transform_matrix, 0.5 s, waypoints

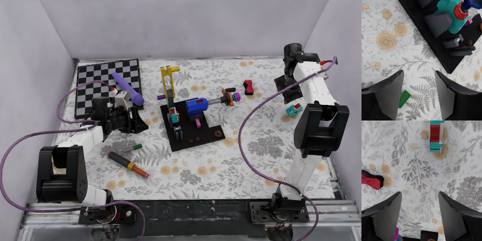R 418 -373 149, 23 -38 -90, -95 -29 -12, 55. L 323 198 91, 54 -62 -57, -38 -78 50, 50. Camera -181 24 963, 51 2 -86, 0 -100 -2
right matrix: 0.210 -0.951 0.229 0.418 -0.882 -0.286 -0.376 -0.373 0.423 -0.122 -0.898 0.149; gripper: 0.055
left matrix: 0.756 -0.377 0.536 0.323 0.054 -0.779 -0.625 0.198 0.653 0.501 -0.568 0.091; gripper: 0.050

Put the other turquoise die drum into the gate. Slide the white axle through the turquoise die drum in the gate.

right matrix: 0.260 -0.953 0.157 0.411 -0.829 -0.303 -0.469 -0.419 0.495 -0.008 -0.869 0.107; gripper: 0.056
left matrix: 0.835 0.301 0.460 0.309 0.529 -0.671 -0.520 0.211 0.152 0.678 -0.719 0.090; gripper: 0.056
